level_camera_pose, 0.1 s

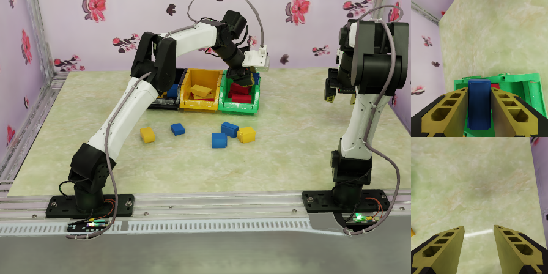R 380 627 1134, 6 93 37, 99 0 -15, 47. L 144 645 1312, 57 76 32, -21 51 -83, 31. Camera 748, 0 55 83, 100 0 0
R595657534506593537599500485047 L536661578557576532479551417031

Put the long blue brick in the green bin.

R595657534506593537599500485048 L534668577553580529477546414023
